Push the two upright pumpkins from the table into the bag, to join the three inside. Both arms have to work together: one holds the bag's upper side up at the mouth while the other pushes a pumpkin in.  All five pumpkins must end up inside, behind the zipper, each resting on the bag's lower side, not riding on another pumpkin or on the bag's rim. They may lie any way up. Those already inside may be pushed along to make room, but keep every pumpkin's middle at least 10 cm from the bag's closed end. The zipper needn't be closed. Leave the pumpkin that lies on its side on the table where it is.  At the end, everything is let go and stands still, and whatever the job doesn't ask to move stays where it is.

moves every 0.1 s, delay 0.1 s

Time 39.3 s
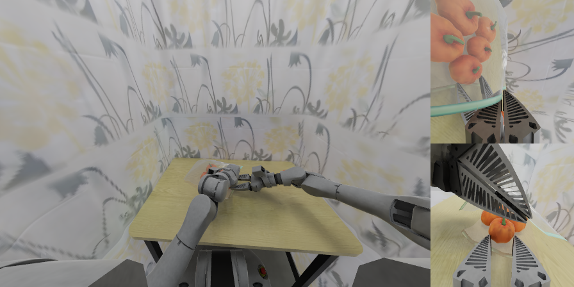C527 R523637391420546538532480592065e614575278 L535616390542544580515410542003e443605265 E500527

R527496482
R526492485
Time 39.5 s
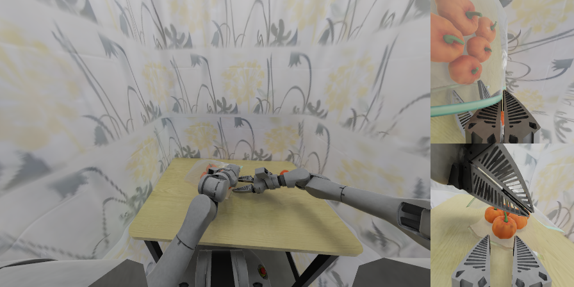C527 R528637387420547537531480593066e616573276 L535616390542544580515410542003e443605265 E500527

R528483483
R533471480
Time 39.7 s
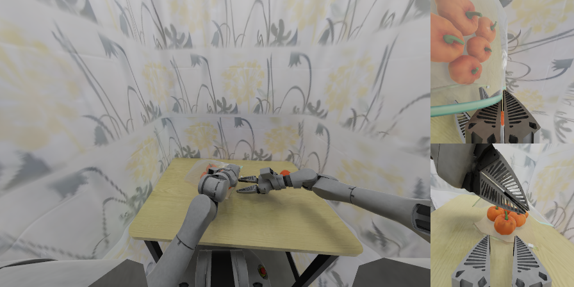C527 R533634384420547537531480593066e620570273 L535616390542544580515410542003e443605265 E500527

R523481486
R510496494
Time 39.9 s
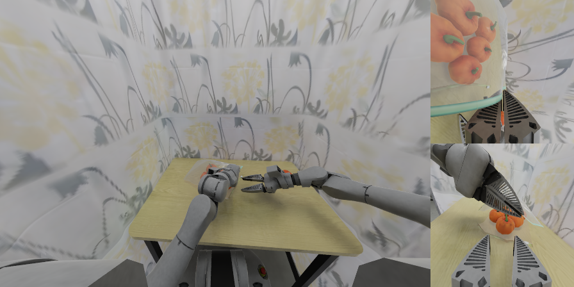C527 R539629382420547538532479593066e622567270 L535616390542544580515410542003e443605265 E500527

R500500497
R499500498
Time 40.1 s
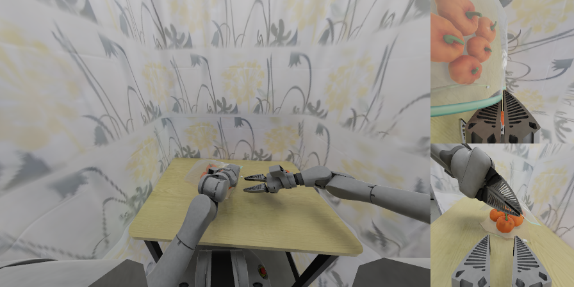C527 R539629381420547538531479593066e623566269 L535616390542544580515410542003e443605265 E500527

hold
hold
hold
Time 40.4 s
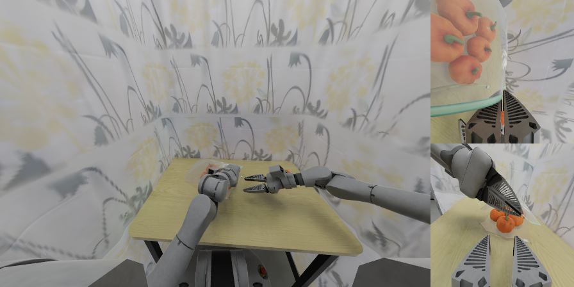C527 R539629381420547537532480593066e623566269 L535616390542544580515410542003e443605265 E500527

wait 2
R509497511 L501503500501500501514
R518494523 L501507499501500502506
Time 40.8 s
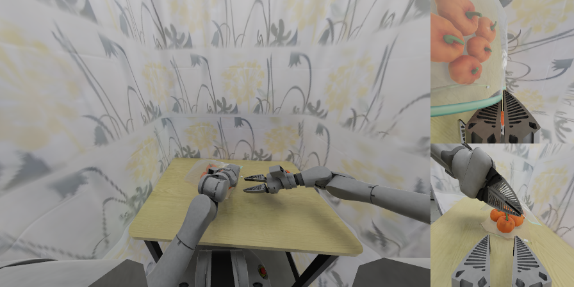C527 R540630381420547536531481593066e622566270 L535615390541543580515410541004e443605265 E500527

R516492525 L501508499
R515490526 L501510498501500502514
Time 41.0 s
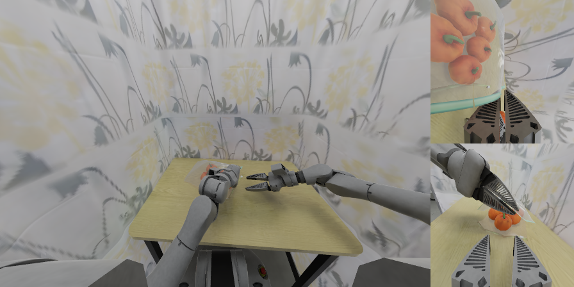C527 R544629386420547537531481593066e621568273 L535617390541544580516410541007e443605265 E500527

R518490529 L501511498501500502517
R515490526 L500511498500500502510
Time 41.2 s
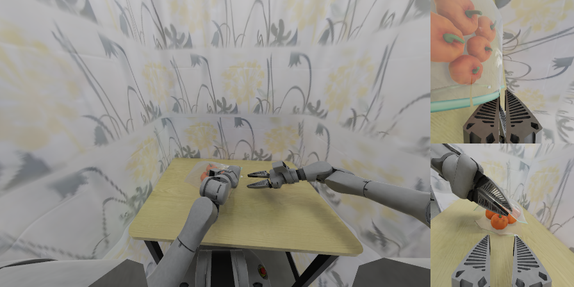C527 R548628390420547536531481593066e619569277 L536618390541543580517410540022e443605264 E500527

R514490526 L501508498500500502516
R519491529 L502507498501500502516
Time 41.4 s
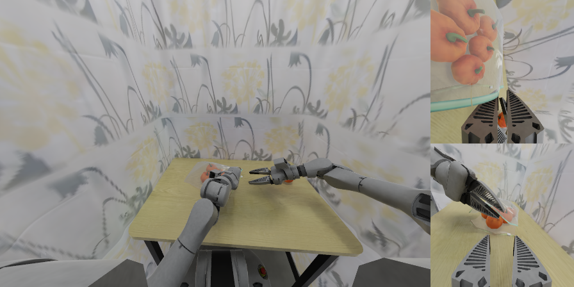C527 R550626394420547537531481593066e616570281 L536620389540544580518410540029e443605264 E500527

R515491526 L502506498501500501509
R505493515 L507505493
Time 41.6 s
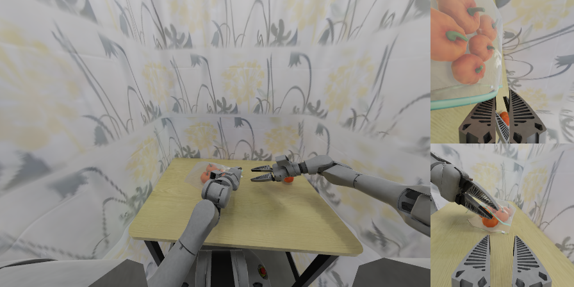C527 R554625399420547537532481593066e613571286 L536620389540543581519410539037e443605264 E500527

R500497505 L513503488
L516499487e517502489
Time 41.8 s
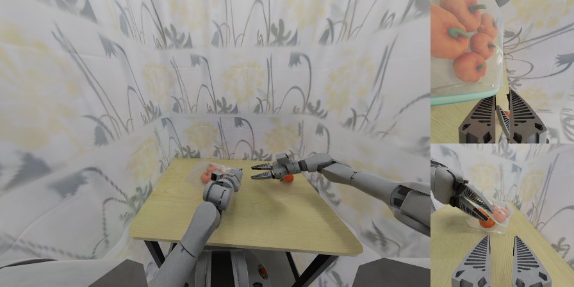C527 R554624400420546537532481593066e612571287 L539621387540543581519410539037e445606262 E500527

L514495489e518501490
L511497491
